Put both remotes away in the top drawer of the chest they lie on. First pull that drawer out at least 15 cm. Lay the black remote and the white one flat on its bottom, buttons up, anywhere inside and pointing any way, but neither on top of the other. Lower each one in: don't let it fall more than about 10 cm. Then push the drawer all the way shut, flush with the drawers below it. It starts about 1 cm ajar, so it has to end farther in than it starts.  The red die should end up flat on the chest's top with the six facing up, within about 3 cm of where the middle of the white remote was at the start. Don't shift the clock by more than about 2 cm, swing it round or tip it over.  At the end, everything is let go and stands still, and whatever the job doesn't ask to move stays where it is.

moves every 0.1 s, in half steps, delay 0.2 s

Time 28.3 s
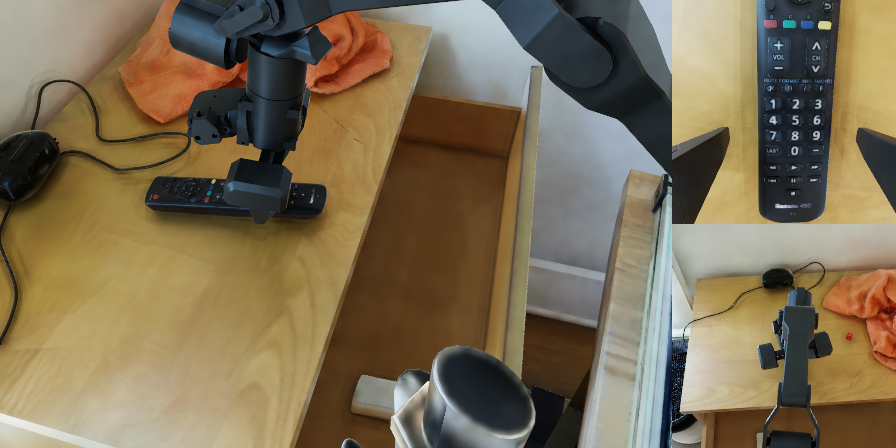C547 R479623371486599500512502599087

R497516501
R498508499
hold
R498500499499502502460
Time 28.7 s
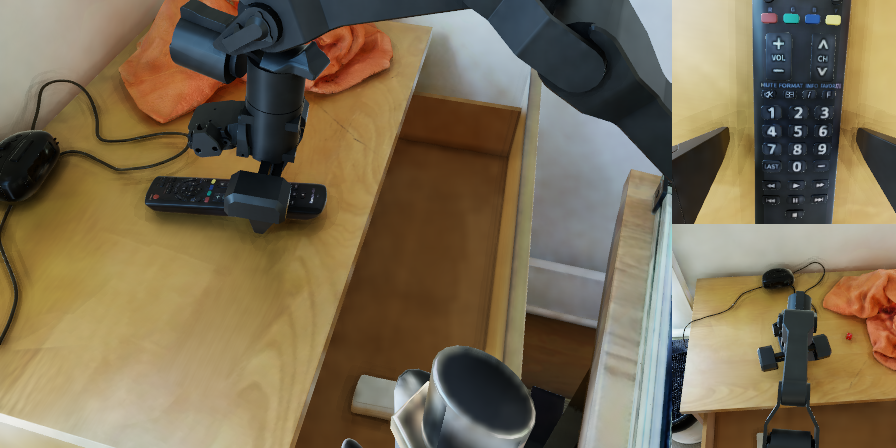C547 R478627371486599500512502599087

R499500502500502500460
R500500500500500500462
R500498500500500500483
R500500500500500500488
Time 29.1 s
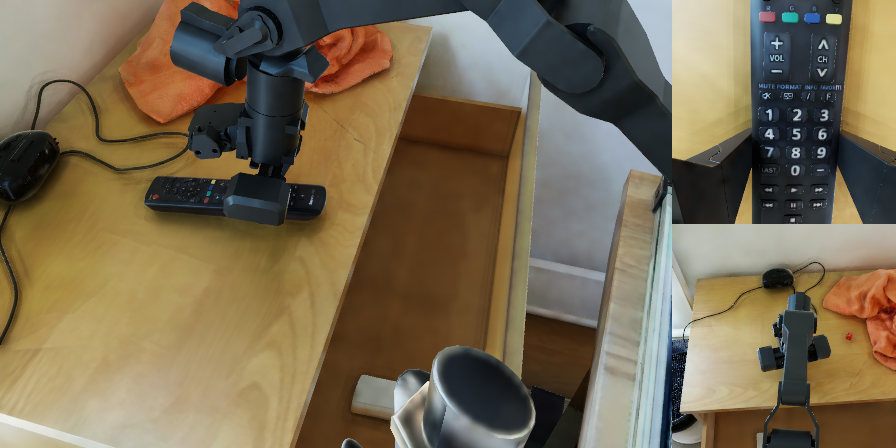C547 R478627371486599500512502599048

R500500500500500500488
R500500500500500500488
R502486501
R501472498
R500464500
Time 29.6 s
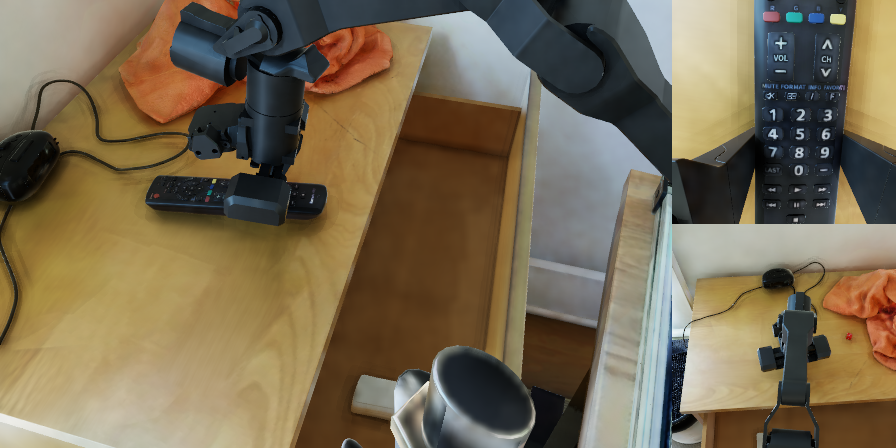C547 R478627371487599500512502599046

R502462501
R523458490
R547454479
R535470485
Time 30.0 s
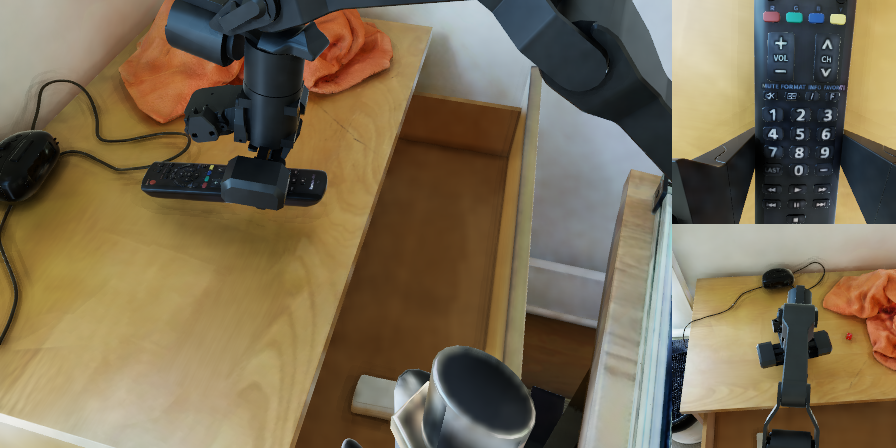C547 R479621371487599500512502599046

R514492496
R500498500
hold
hold
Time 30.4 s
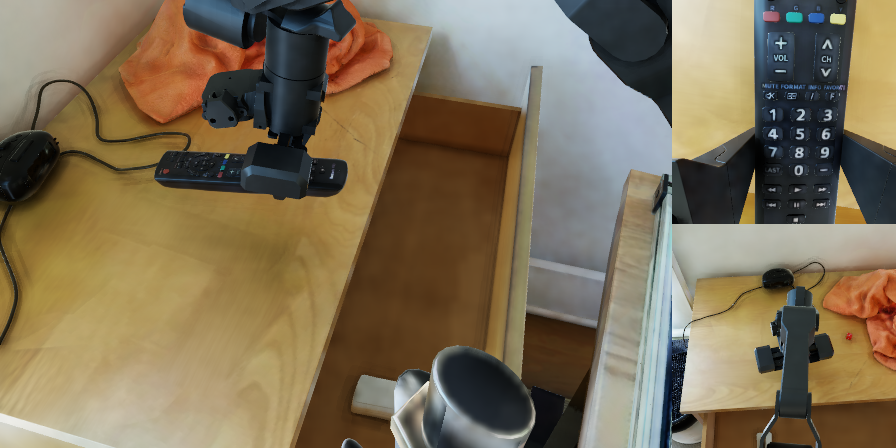C547 R484616368486599500512502599046

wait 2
R504500500
R514498503
R529494506500502500490
R542492511500506500490
R556492509
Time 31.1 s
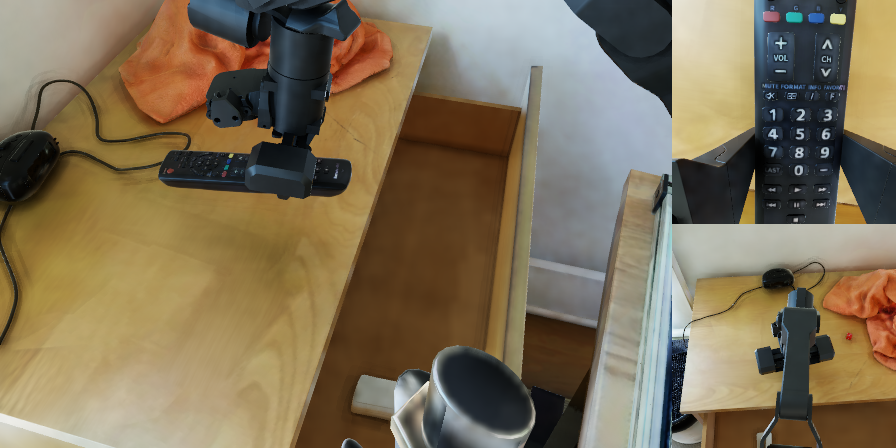C547 R486615369487599500513502599046

R569494507499506497490
R579494505499506497490
R588496501499508497490
R595502496499508497490
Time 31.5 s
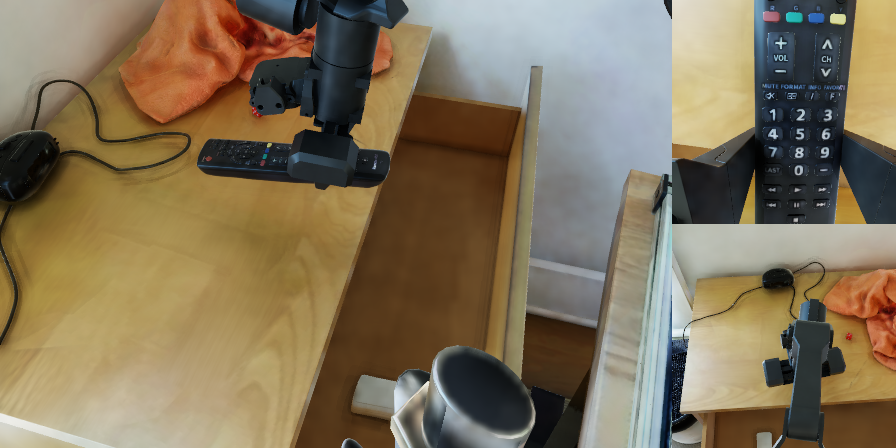C547 R498613370487599500517502599046

R599508488499506497490
R600512485501506498490
R601516480501508498490
R598520477498508499490
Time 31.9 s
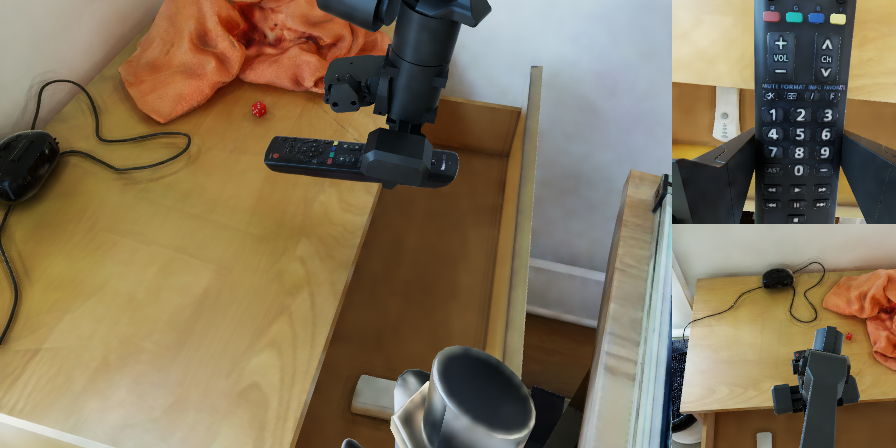C547 R517613369489599500522502598046

R591526473498506499490
R580526472501506498490
R569524473
R557522478498504499490
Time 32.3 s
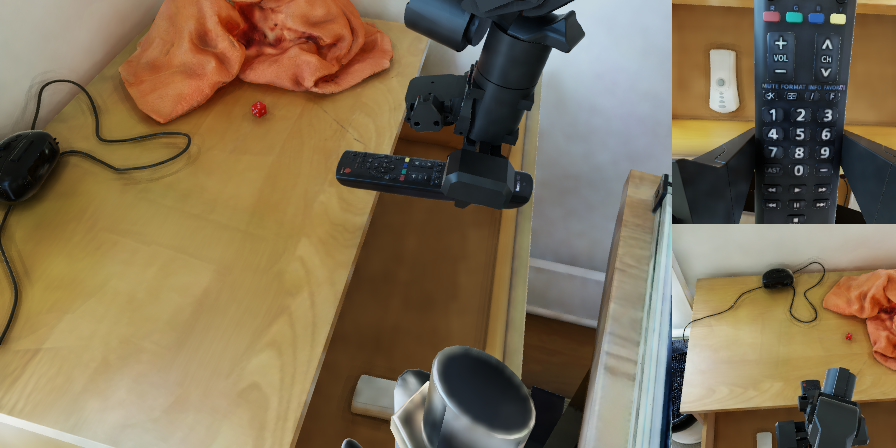C547 R536616364489599501527502596046

R543518482
R524510488
R509504496
hold
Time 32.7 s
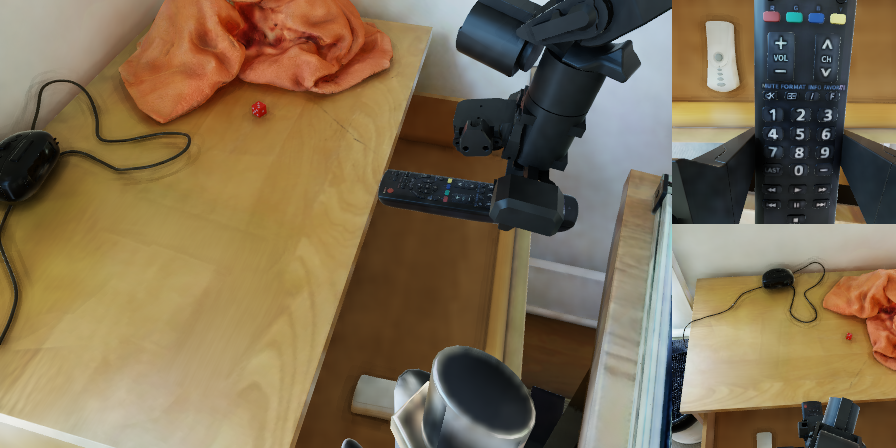C547 R546620360490599500529503596046

hold
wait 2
R500512500498500490490
R500522500496502482490
R501528498494502477490
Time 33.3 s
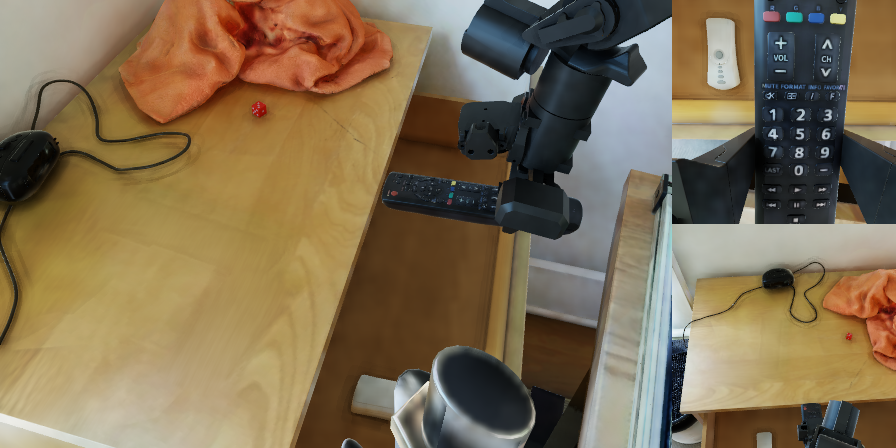C547 R547620360490600500529503596046

R503528499494500477490
R500530500493500478490
R497528501495500479490
R495526502494502481490
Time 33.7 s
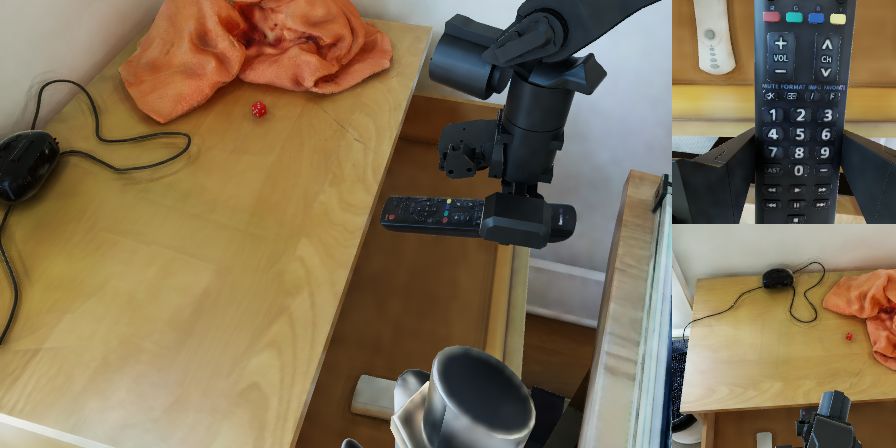C547 R547626360505600496529502596046

R492526503496500482490
R486524504497500485490
R482522504498500487490
R482520504497500492490
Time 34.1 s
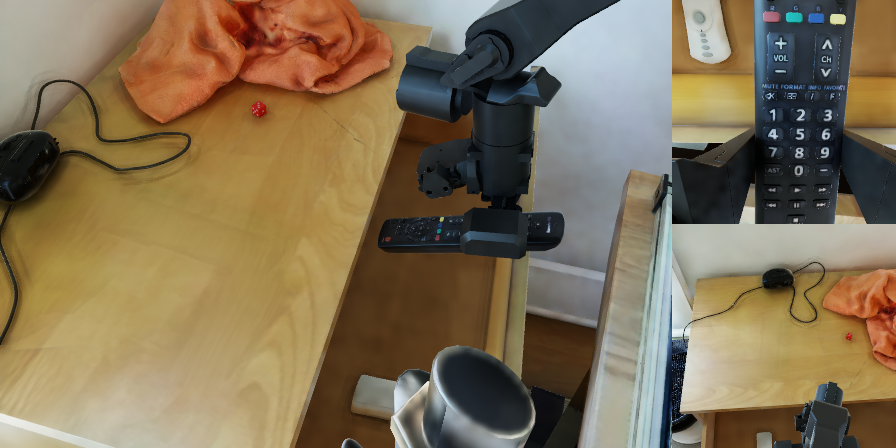C547 R545631360517598493529502596046

R481518506497500494490
R478516507
R477516506500502496490
R477516506
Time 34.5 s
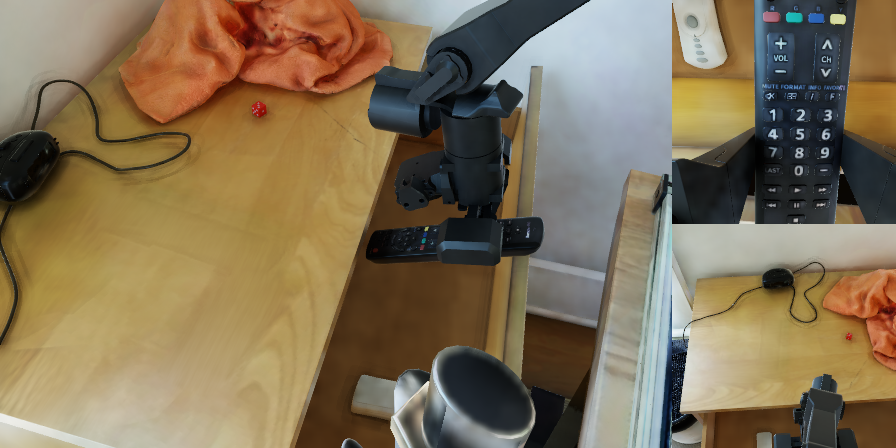C547 R541635362523597492529501596046

R477514506502500501490
R477512506502500505490
R474514507502500510490
R474516507502500513490
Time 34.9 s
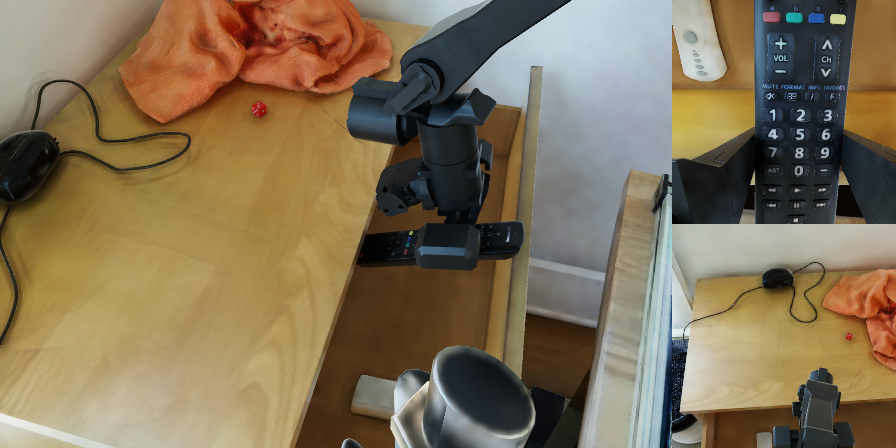C547 R537638363524597492530501596046

R477516506503500515490
R481520506504500518490
R484524505505500521490
R489528503506500523490
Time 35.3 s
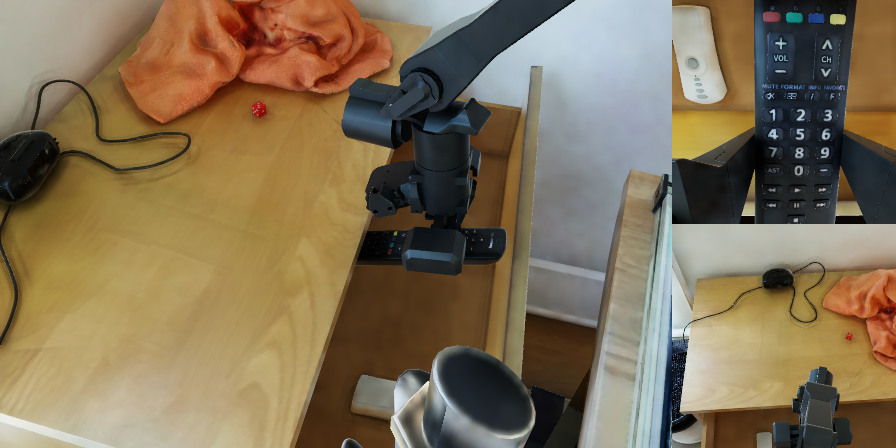C547 R532642364515599494530501595046

R495530502508500524490
R496530500506500523490
R495528502506500523490
R495528502507500522490
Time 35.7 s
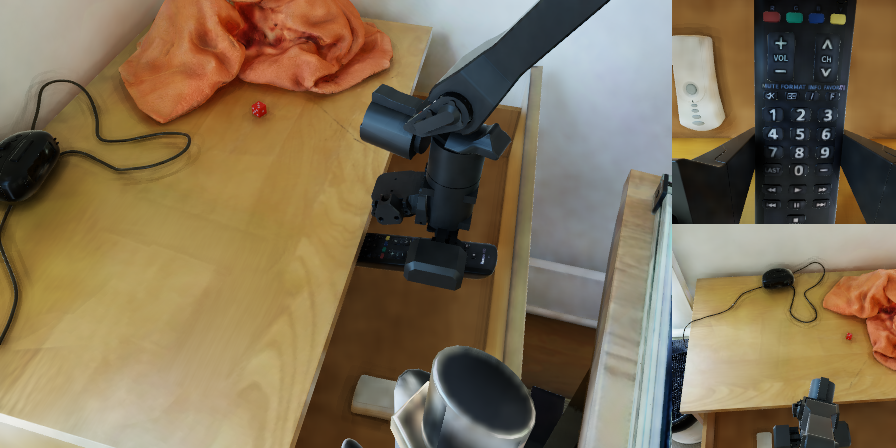C547 R530647364499600499529502596046

R494528499507500522490
R492526503505500521490
R492528503505500521490
R493528501505500516490
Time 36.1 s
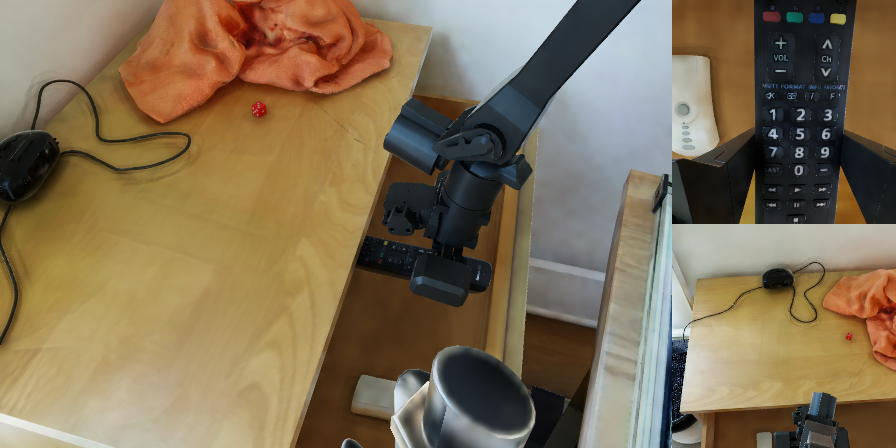C547 R529652365483599503529502596046

R494528499504500514490
R496528500502500510490
R497530501502500505490
R499528502
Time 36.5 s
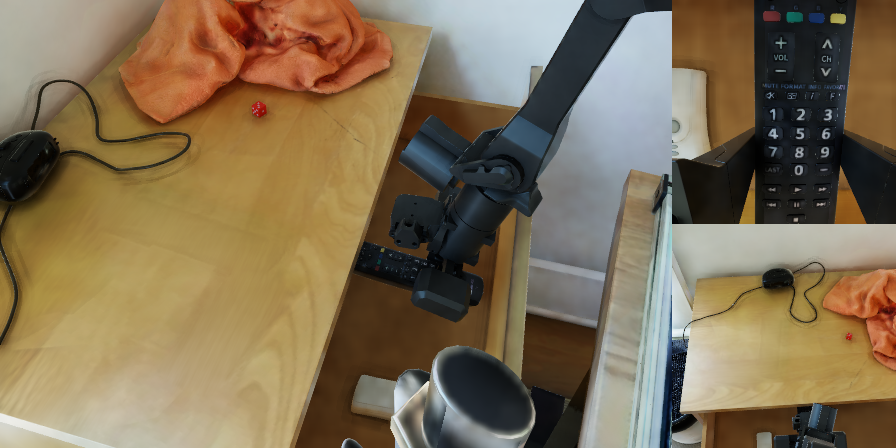C547 R528657365472596506529502596046

R500530500
R501530498
R500530500
R502528501497500496490
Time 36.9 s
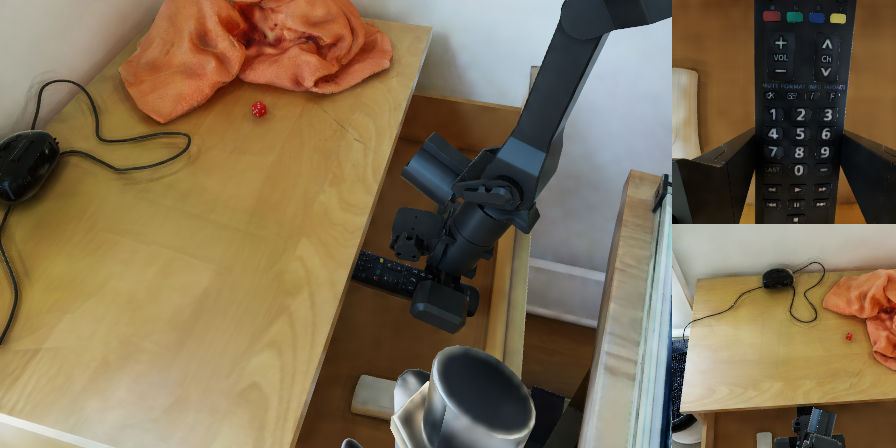C547 R528663365471595507529502596046

R503530499497500494490
R503528499497500492490
R506528497498500490490
R503522499498500490490
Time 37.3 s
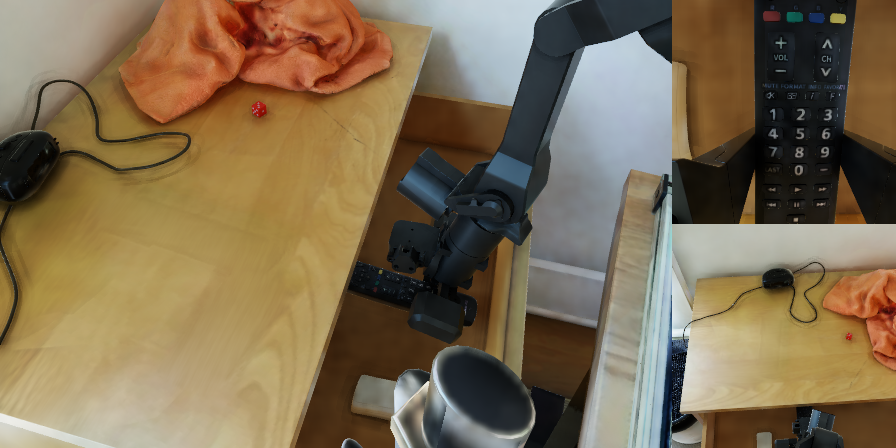C547 R528669365473596505529503596046

R503522499497500492490
R502520501497502492490
R503520499497500489490
R502512501499500493490
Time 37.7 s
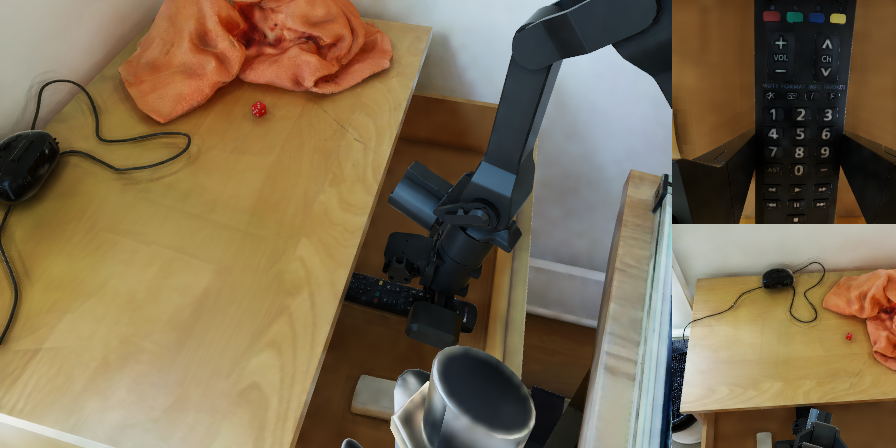C547 R529674365479598504529502596046

R500504500
R501502498500500500540
R501500498500500500540
R501500498500500500532
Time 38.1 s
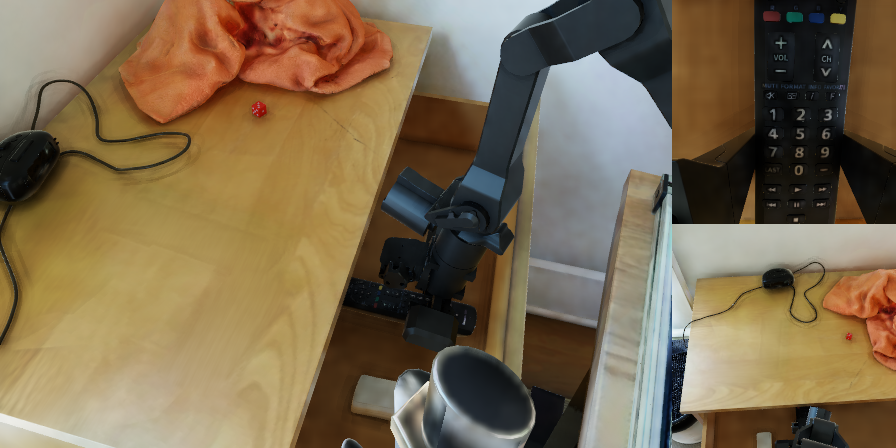C547 R529676365483598504529501596050

R501500498498500499511
hold
hold
hold
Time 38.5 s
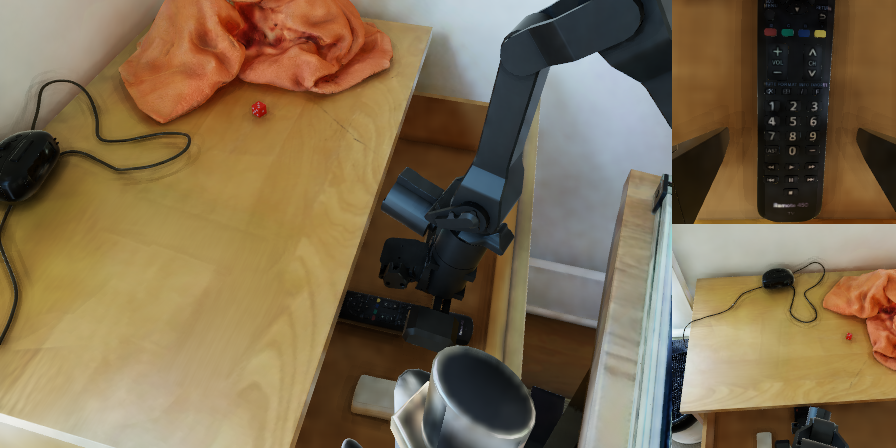C547 R529676365483599503529502596087

hold
R505474498501500503500
R510448498
R514422496
R512406495
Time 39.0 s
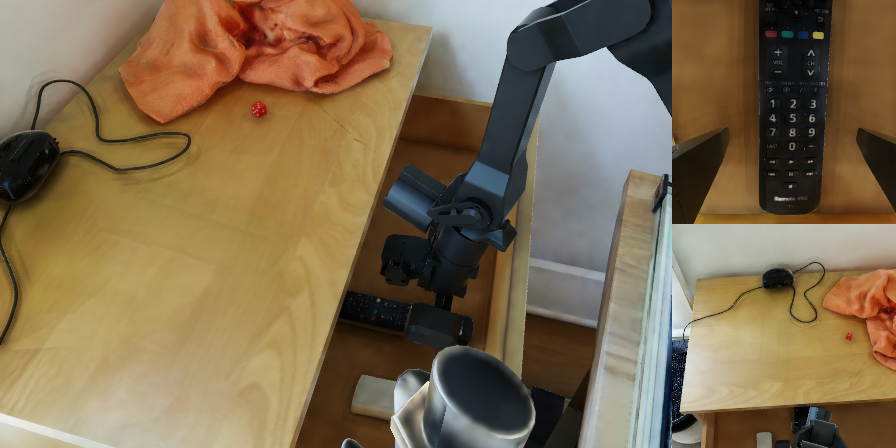C547 R530672365482598504529502596087

R509396496499500502500
R508394497
R514398496502500501492
R517400493502500501492
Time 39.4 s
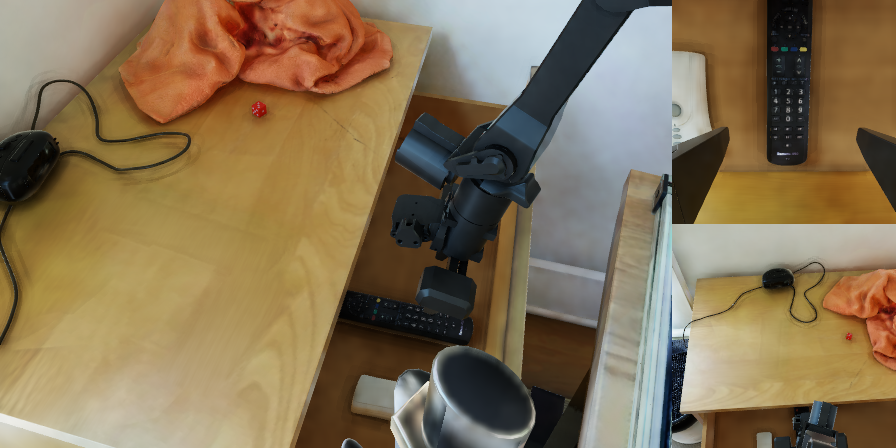C547 R531653364481598504530502595087

R543412487499500497465
R568426482497500494467
R550460486498498495477
R517488493
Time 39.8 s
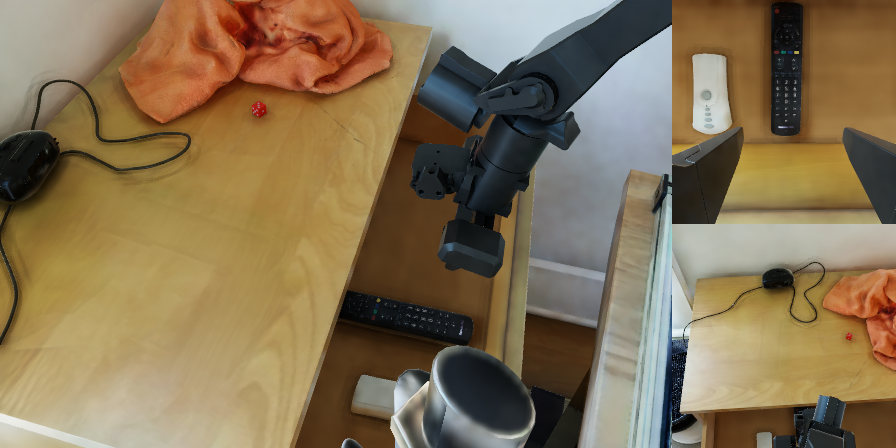C547 R537634363481598504530502595057

R499500497500500500509
hold
hold
hold
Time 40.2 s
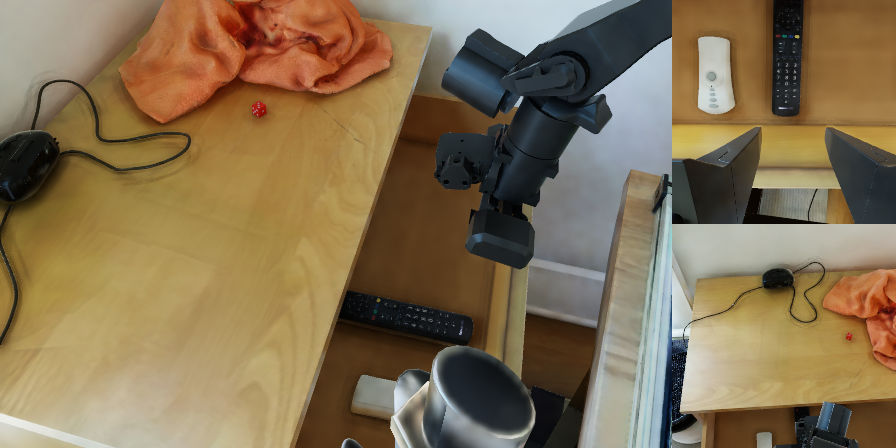C547 R541631361483598503529502596043

R511504497
R522506493499500497500
R529508493
R526506493499500497500
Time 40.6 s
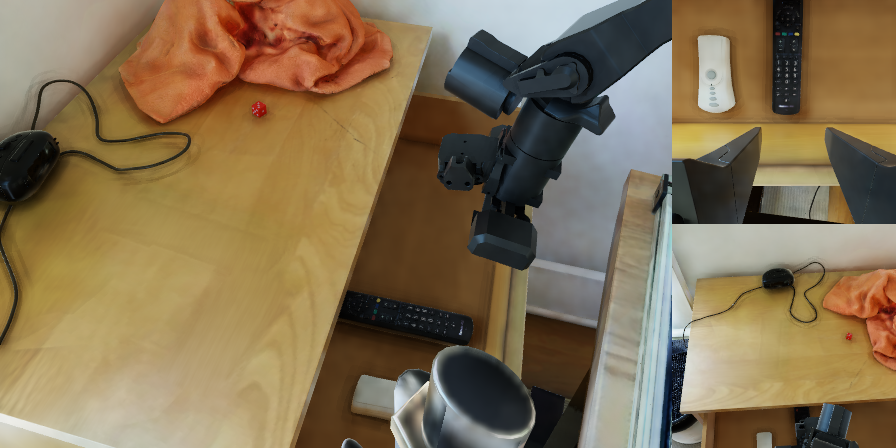C547 R542631361483599503530502595043

R526508493
R526508493499500497500
R527508492500500496500
R526506493
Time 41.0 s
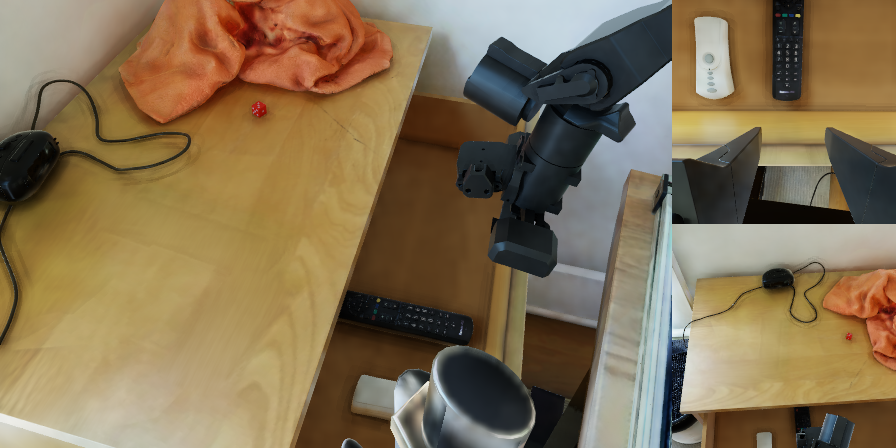C547 R547632359485599502530503595043

R526508493499500497500
R529508493
R527508492499500497500
R526510493
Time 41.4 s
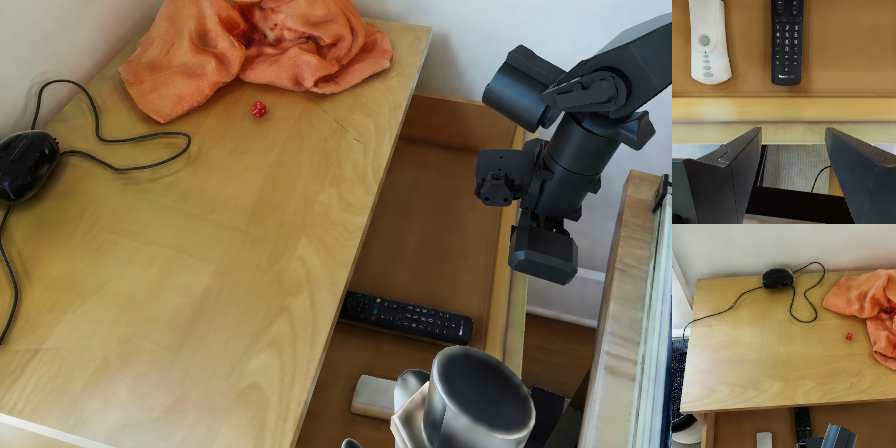C547 R553634358487599502530502595043

R523512494
R524514492
R521516495
R515518497
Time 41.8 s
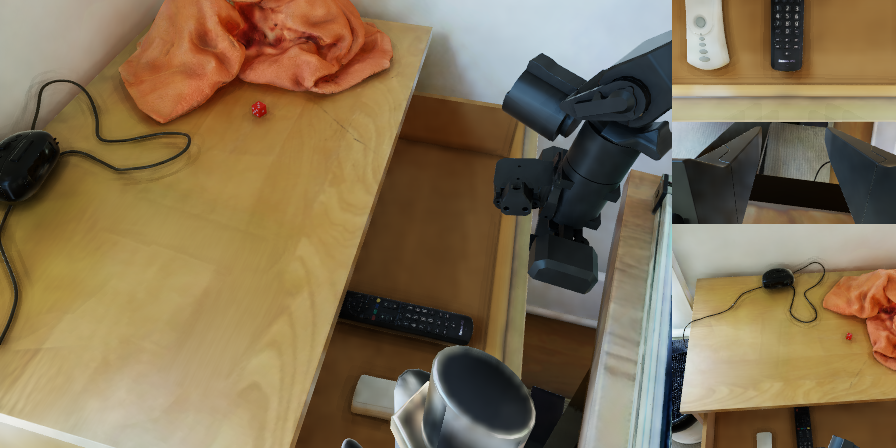C547 R558636356488599502530502595043

R507522499501500503500
R503524499502500505500
R498524499501500507500
R495524502502500505500
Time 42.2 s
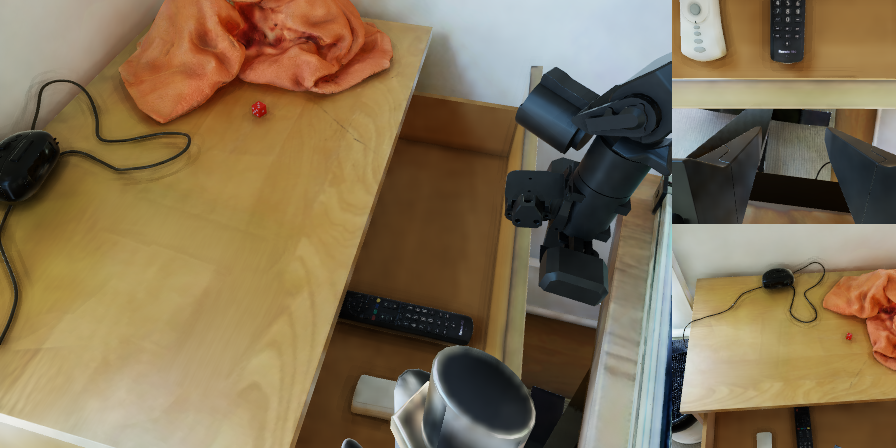C547 R560639356486599502530502595043

R489518503502498505500
R486514504502500505500
R482508504502500505500
R479504505501500507500
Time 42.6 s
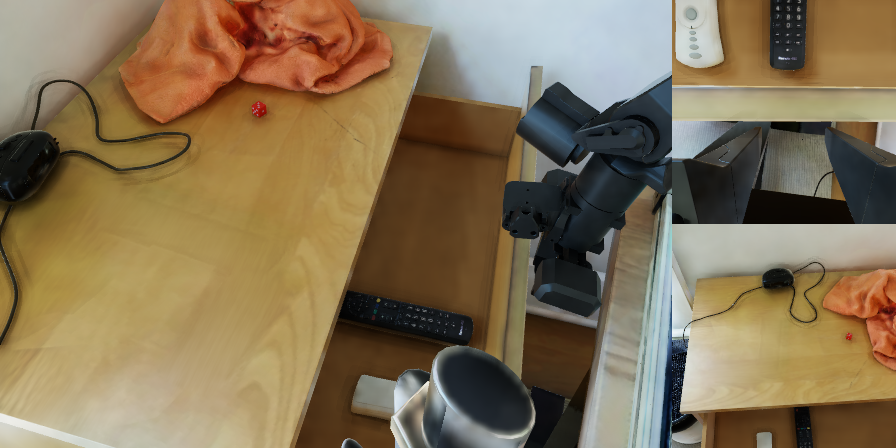C547 R559643356482598503529502596043

R477502506501500507500
R473500508501500507500
R471500507501500507500
R470500509503500508500
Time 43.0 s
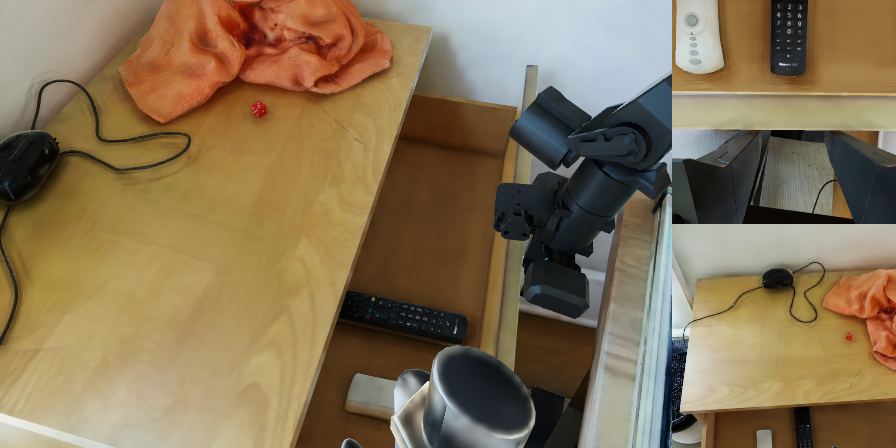C547 R556645357479598504529503596043

R470498509503500508500
R469498508503500508500
R469498508501500507500
R468498510503500508500
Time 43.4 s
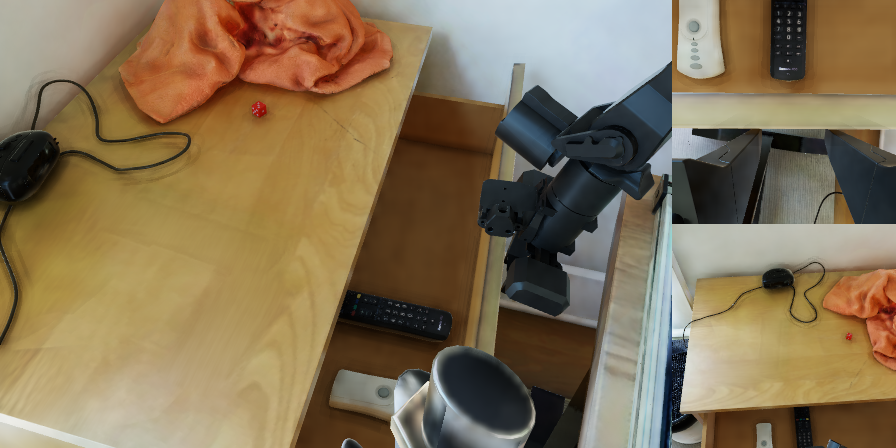C547 R551645358475597505529503596043

R468498510503500508500
R469500508501500507500
R469500508501500507500
R470500509503500508500
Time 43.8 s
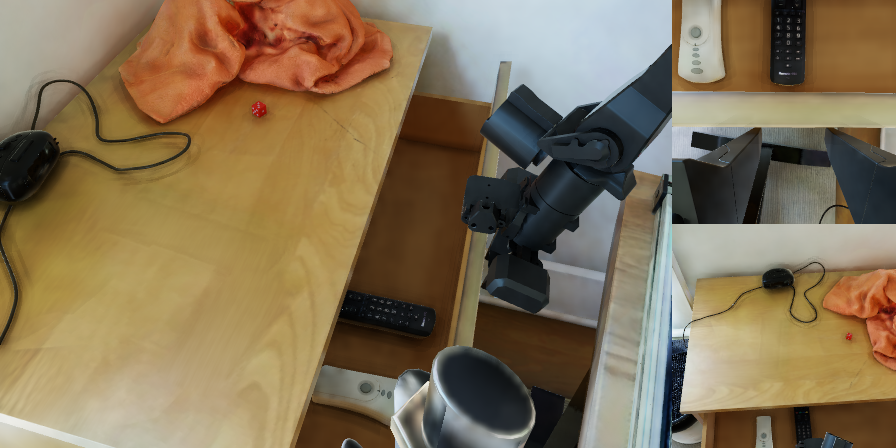C547 R545645360470595506529503596043

R470498509503500508500
R470498509503500508500
R469498508501500507500
R469498508503500506500
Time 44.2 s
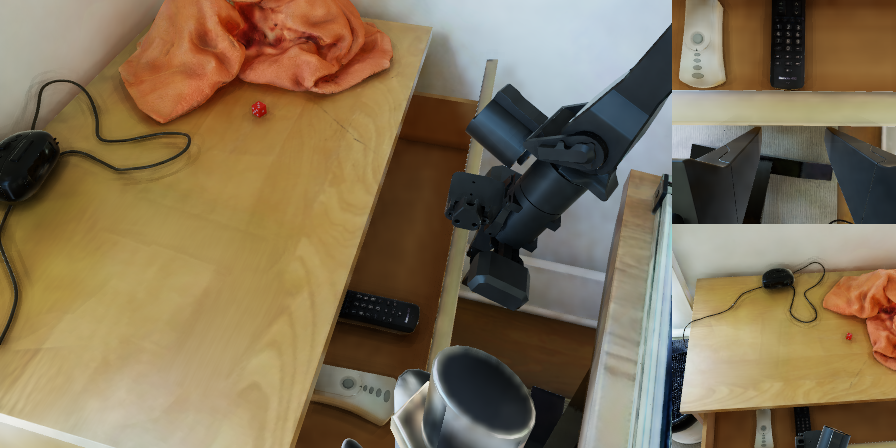C547 R539645362466594508529503596043

R469500508503500506500
R470500509503500508500
R469498511501500507500
R469498508501500507500
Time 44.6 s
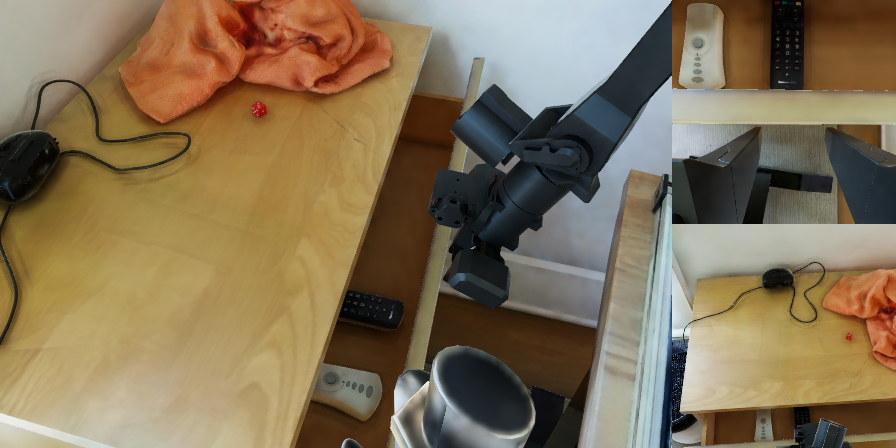C547 R534645363462592509529502596043

R470500509501500507500
R470500509503500508500
R469498508503500508500
R469498508501500507500
